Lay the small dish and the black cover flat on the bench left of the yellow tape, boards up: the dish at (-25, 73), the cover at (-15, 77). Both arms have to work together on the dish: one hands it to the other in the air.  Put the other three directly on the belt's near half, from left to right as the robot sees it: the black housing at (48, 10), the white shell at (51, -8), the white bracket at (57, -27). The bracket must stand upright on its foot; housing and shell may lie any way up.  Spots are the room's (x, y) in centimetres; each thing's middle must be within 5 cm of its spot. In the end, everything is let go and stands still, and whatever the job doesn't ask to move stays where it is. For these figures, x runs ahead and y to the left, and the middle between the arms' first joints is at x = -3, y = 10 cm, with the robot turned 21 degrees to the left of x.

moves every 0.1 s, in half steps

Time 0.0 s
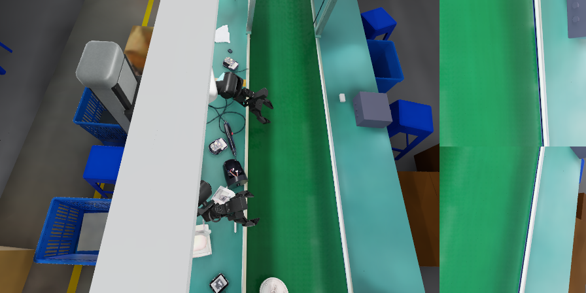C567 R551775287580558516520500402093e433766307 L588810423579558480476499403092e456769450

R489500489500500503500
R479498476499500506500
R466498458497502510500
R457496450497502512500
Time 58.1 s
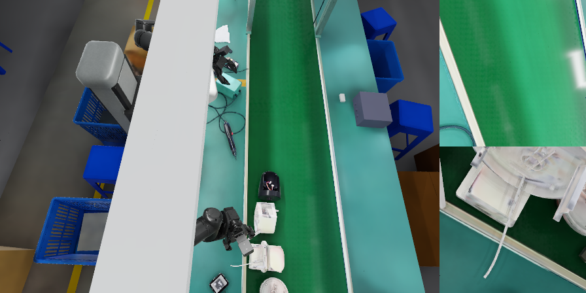C567 R530804245520591463409503459091e450698244 L532798479566567466454500411093e413716484

R471524459498536501500 L516480458501512502500
R470526460500536503500 L514482456501512502500
R471526459500538503500 L514482456501510502500
R473526458498538504500 L513482455501510502500
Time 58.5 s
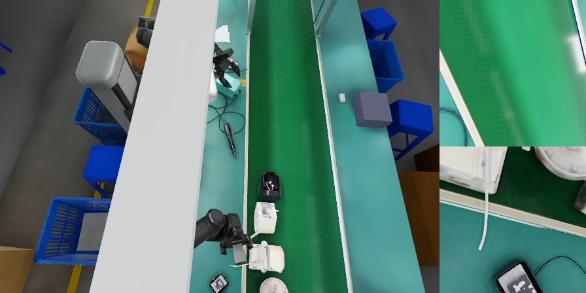C567 R525808237508591459401502486091e454700244 L535794470562568461447500415093e416715488

R473528458498538504500 L513482455501512502500
R476528458498538501500 L512482453501512502500
R477528457498538501500 L513480455501512502500
R477528457498538501500 L515480453503512500500
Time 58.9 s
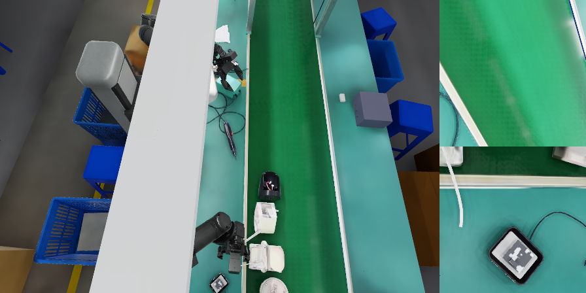C567 R519814228495591458401501515091e461703245 L537791461557569457440500420093e420715491

R479528456498538501500 L515480453503512500500
R480528455498538501500 L511480451501512502500
R484526457498534501500 L510482457503510500500e520512510
R486522463498530501500 L509484463502508499500e518512507
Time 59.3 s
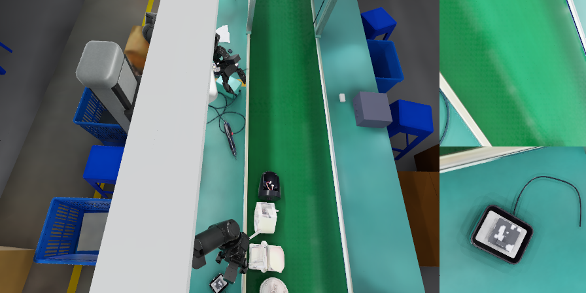C567 R515820220483590461408500540091e467705245 L539787452554570453434500425093e424716494

R490518470498524501500 L508486468500506500500
R495510484500512500500 L502494483
R495508486500510500500 L503494488500504500500
R493510485500512500500 L503494488
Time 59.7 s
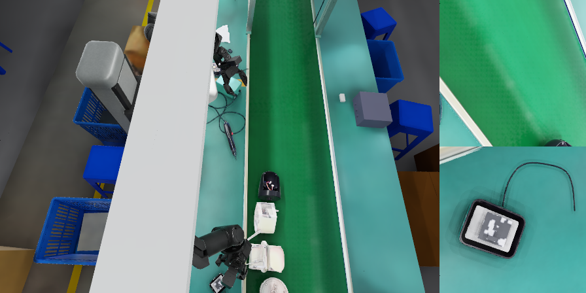C567 R514822216479590463413500550091e470707246 L540786447552570452432500427093e427717495

R495510484498512501500 L503494485500504500500
R491510489498510501500 L503496488
R491510492500508500500 L501496492
R492508493501508502500 L501498492501502502500
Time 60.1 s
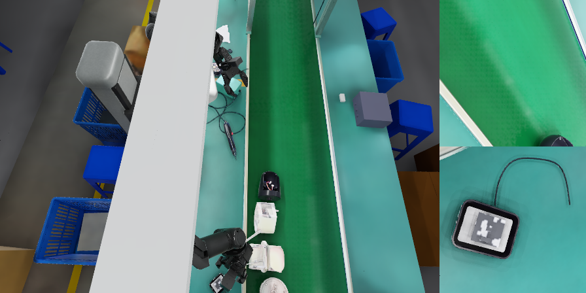C567 R513823214477590463416501555091e470710247 L540785445551570451431500428093e428717496

R492508493501508502500 L501498492
R495508494500508500500 L501496492502502499500
R494506495500506500500 L502496493
R496504498
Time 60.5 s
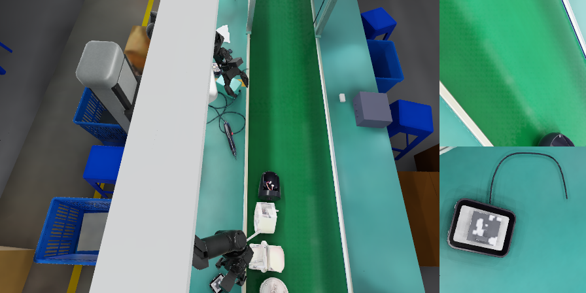C567 R512824212475590465419501559091e470712247 L541784444551570451430500429093e429717497

hold
hold
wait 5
R494512495
R489522489
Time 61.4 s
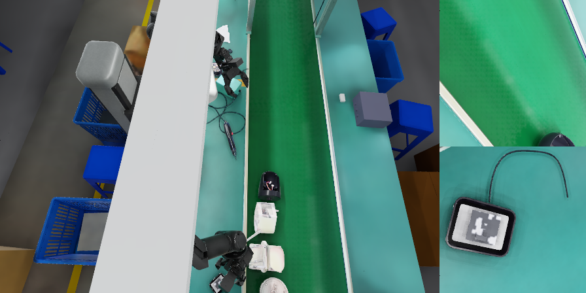C567 R512826212475590465419500559091e470713247 L541784444551571451430500429093e429717497

R481538482
R481544479
R485532487
R487526487
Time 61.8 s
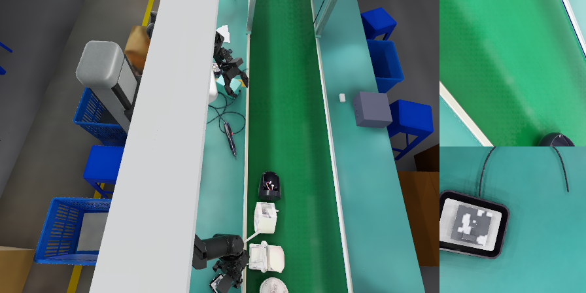C567 R509833209474590465420500559091e470716248 L541784444551571451430500429093e429717497

R493526488
R490526487
R495514494
R495510494
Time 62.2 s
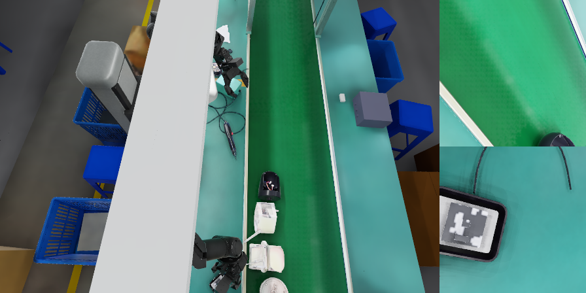C567 R507837207474590465420500559091e470720249 L541784444551571451430500429093e429717497

R497512492e490524507
R497514492e489528509
R492512499
R495508496
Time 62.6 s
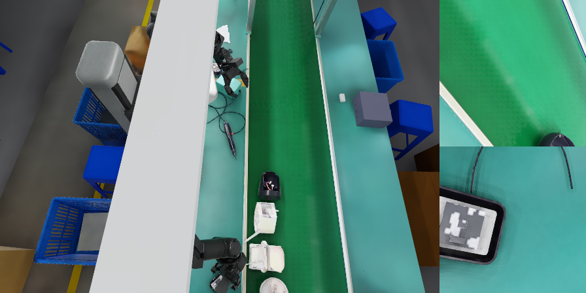C567 R507840206474590465420500559091e468723250 L541784444551571451430500429093e429717497

R499508496
R499508496
R499508496e490522507
R498508494e487524510
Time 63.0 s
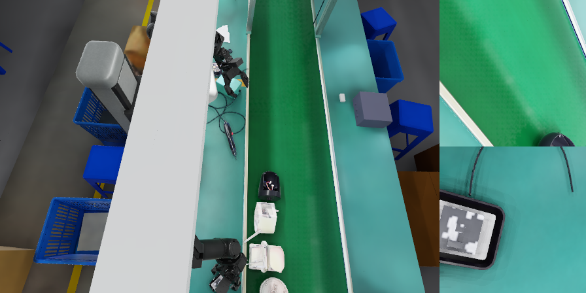C567 R507841205475590465419500559091e468725251 L541784444551571451430500429093e429717497

R493508500
R496502498
hold
hold
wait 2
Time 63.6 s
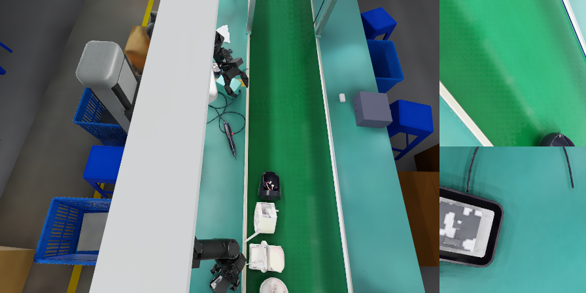C567 R506842205474590465420500559091e467727252 L541784444551571451430500429093e429717497

R500500500500500500460
R500500500500500500460
R500500500500500500460
R500500500500500500460
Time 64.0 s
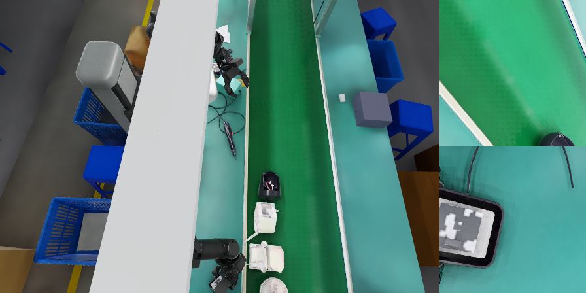C567 R506842205474590465420500559070e467726252 L541784444551571451430500429093e429717497

R500500500500500500460
R500500500500500500460
R494474502
R487448503
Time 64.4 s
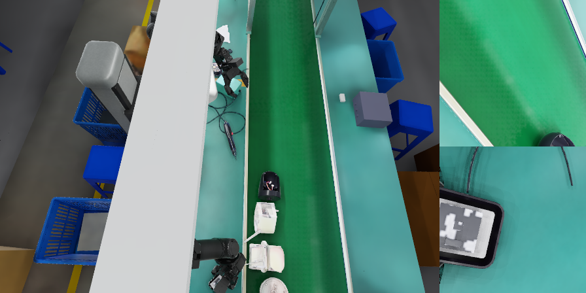C567 R506840206474590466420500559070e466725251 L541784444551571451430500429093e429717497

R483432508498494501490
R483432521497486502490
R482436529497484502490
R488462517498490501490
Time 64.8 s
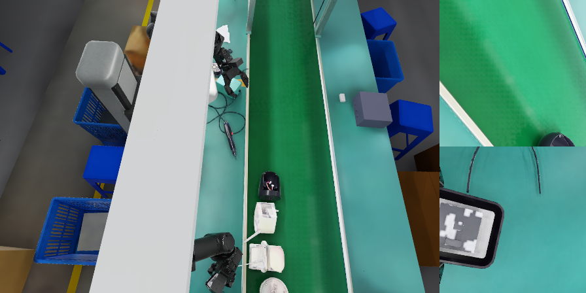C567 R502826209476589462415500553070e460711246 L541784444551571451430500429093e429717497

R490474530498480501490
R489470551495468504490
R487476565494462505490
R487488568495462504490
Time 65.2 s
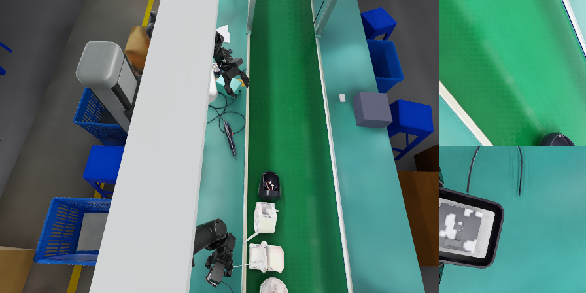C567 R501820217483587455407501536070e458704245 L541784444551571451430500429093e429717497

R487494568495460504490
R488492567495460504490
R487494568495462504490
R490492566495462504490
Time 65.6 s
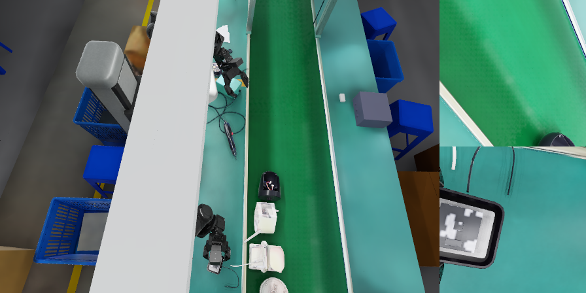C567 R501818231499585447400501504070e456703245 L541784444551571451430500429093e430717497

R488494567497462502490 Le504490505
R490494566497462502490 Le504490505
R489494564497464502490
R494494565496462501490
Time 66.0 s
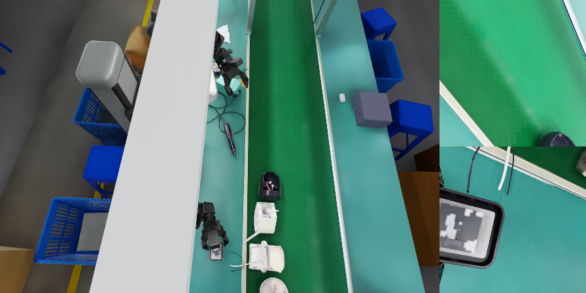C567 R502815244515583445403501475070e454704245 L541785443551571451430500429093e430716497

R494496565497462502490
R493496563498462501490
R497492562497462500490
R496492561498462501490
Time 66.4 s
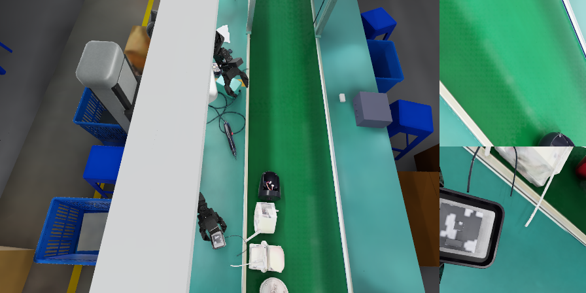C567 R502814256528581449412500452070e453705245 L541784444551571451430500429093e430716497

R500494563500462500490
R503492560500462500490
R505492562498462501490
R508488560499462498490
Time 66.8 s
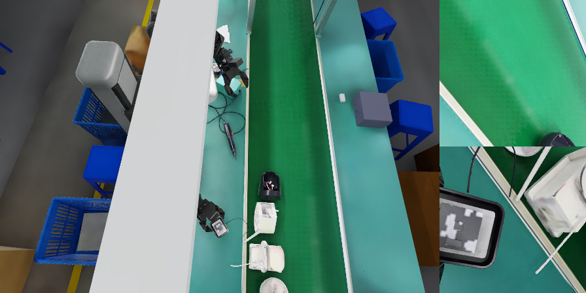C567 R504812271544581460433500426070e452703245 L541784444551571451430500429093e430716497

R508490560499462498490
R509490558500462500490
R513490560500462500490
R515488559500462500490e487482500
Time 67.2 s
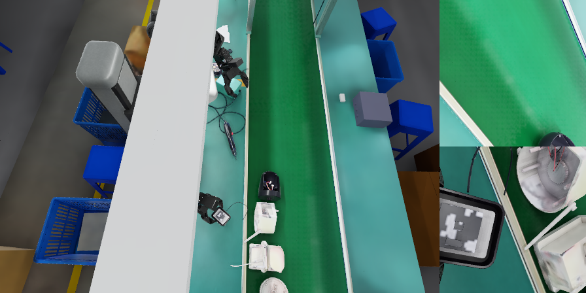C567 R506810282552580472453499412070e452701245 L541784444551571451430500429093e430716497

R519486561502462499490e484480499
R524482557500462497490
R527482558500462497490
R524484557502462499490
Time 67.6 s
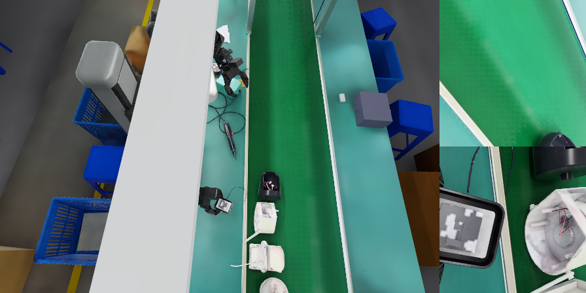C567 R509808296558581490484500401070e450697244 L541784444551571451430500429093e431715498

R527484558502462499490 L501498484500510500500e521490514
R529484558500462500490 L504496469500518500500e538488524
R531482560500462500490 L508494451501528502500
R532480558500462497490 L510490437500536500500
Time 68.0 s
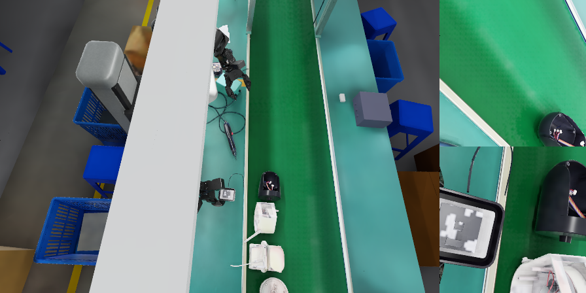C567 R513807307557582505510500400070e451695244 L542784438544571445422500437093e437714501

R532482558502462499490 L512488430500540500500
R532482558500462500490 L513490432500538500500
R538478559499462498490 L515490431500538500500
R536480560502460499490 L511492431500540500500
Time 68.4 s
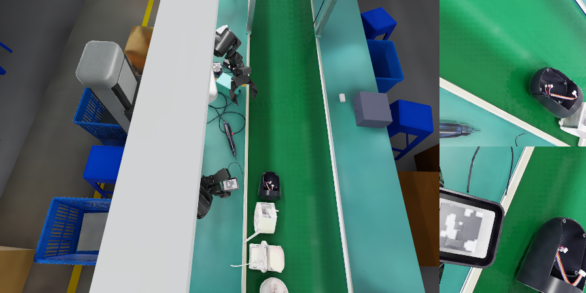C567 R517804321550583523541500409070e454698244 L545781422525570434407500465093e459709507

R539480561502460499490 L511490431500540500500
R540482555497462500490 L512492433501538502500
R542480558499462498490 L513492435503540500500
R543480560500462500490 L511494436503540500500
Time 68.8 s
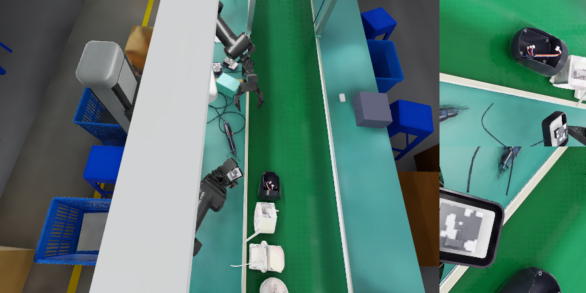C567 R523802333539585535566501424070e462705245 L547778407506570429400500492093e484699506

R542480558498462501490 L511494436503538500500
R545478559499462498490 L509496436503538500500
R545480559499462498490e587522524 L510498434502538499500
R543482556497462500490e595514528 L510500434500536500500
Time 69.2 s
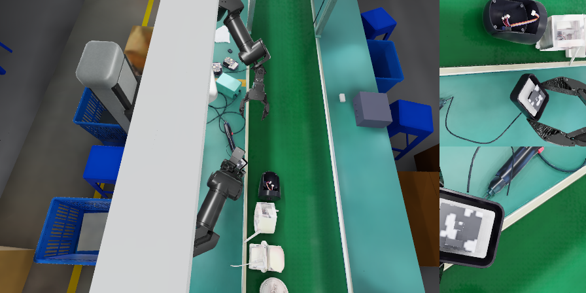C567 R529800343528586543582502443070e475713248 L549777395489570430401501516093e505691498

R542484551493460500490 L501516436501528502500e587478433
R543484556494462499490 L498528438503520500500e574490436
R542484558494462499490 L487542447503512500500
R540486555494462499490 L484548449500506500500
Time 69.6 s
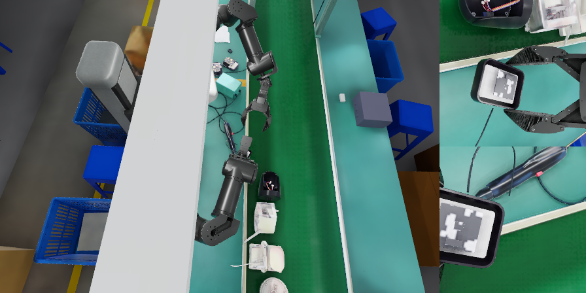C567 R536798354514588545595501469070e494716257 L549781382479571433405501531093e520689486

R538486549494466499490 L482546456
R530490540494472499490 L483540465
R524492532496476501490 L487532473
R513496517497486500490 L491518484
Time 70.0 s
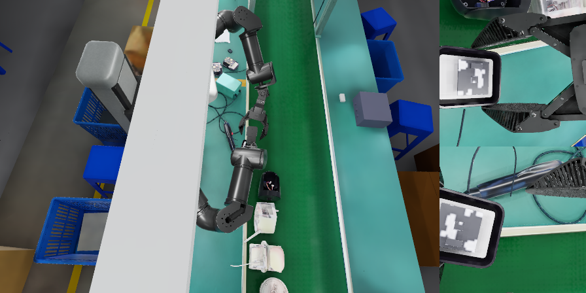C567 R542796363504590544600500491070e507714266 L546790374478571433405500532093e526693479

R506498505 L495514486
L496514485
L492516486
L494514489
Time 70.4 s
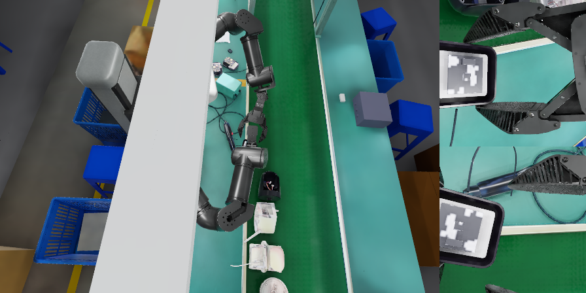C567 R543796364504590543600500492070e507714267 L545792372478571433405500532093e527694477

L497510492
L497508492
L497508492
L497508492
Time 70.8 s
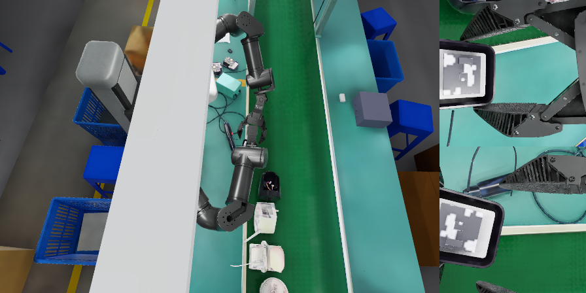C567 R542796364504590543600500492070e507714267 L544794370478571433405500532093e528695476

L498508494
L498506494
hold
hold
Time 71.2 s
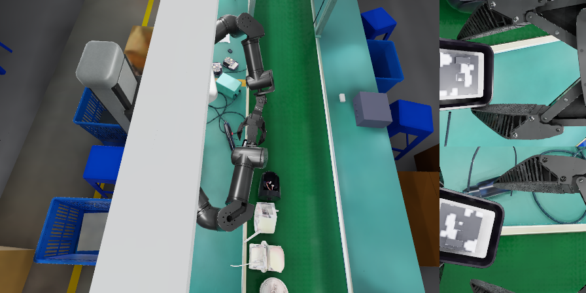C567 R542795364504590543600500492070e508714267 L544795369477571433405500532093e529696475

hold
hold
L501500502501500502460
L501500502501500502460
L500500500500500500460
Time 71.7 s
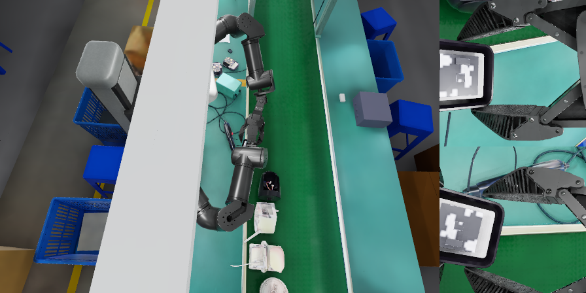C567 R542795364504590543600500492070e508714267 L544795369477571433405500532068e529696475

L498500501500500500460
L498500501500500500460
L498500501500500500460
L498500501500500500460
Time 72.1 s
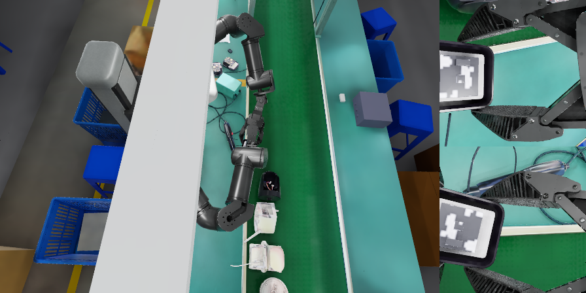C567 R542796364504590543600500492070e508714267 L544795369477571433405500532065e529696475

hold
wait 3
R503500500500500500524
R502500499500500500524
R502498499500500500522
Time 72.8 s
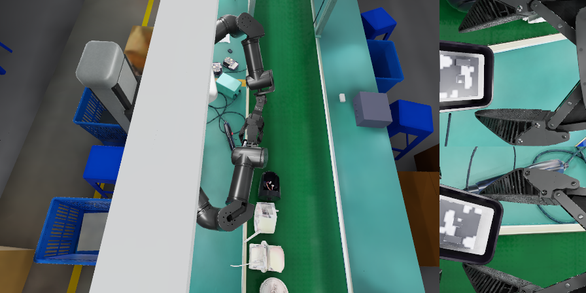C567 R543795364504590543600500492087e507714266 L544795369477570433405500532065e529696475

R499500498500500500510
R497478487 L508500517
R496456475 L513500530
R504458472502502499500 L520500550
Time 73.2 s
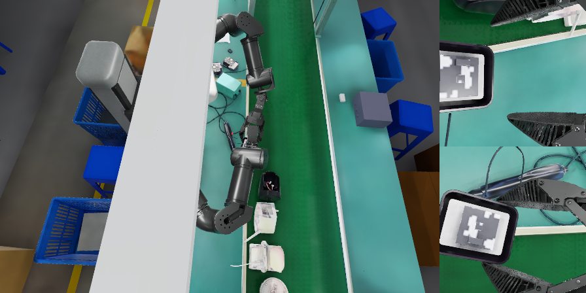C567 R542790361504590544600500492093e506711264 L545795373477571433406500533065e527696477

R503474475 L522500561
R498484474501504502500 L519502571500490500490
R501482474 L513502570497486500490
R502488473502504499500 L498502570496482501490
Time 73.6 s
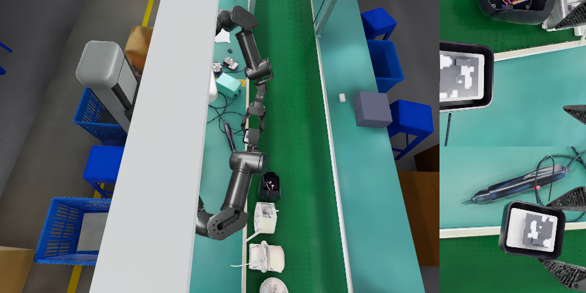C567 R542787355504590544599501490093e501708260 L547796387481570431404500526065e519696487

R502492473 L491504570494478502490
R500498470502504499500 L485504569494476502490
R498500468503504500500 L485504569494476502490
R497504467503504500500 L484502568493476500490
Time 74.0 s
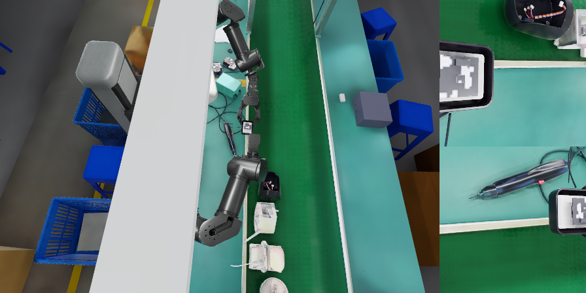C567 R543786350506589546599499487093e496706256 L545796400490568427401500513065e506698497

R496504468501504502500 L484504568494474499490
R494506469501506502500 L483504566496474501490
R497504470 L483502566494474502490
R496506468503504500500 L481502567494474499490
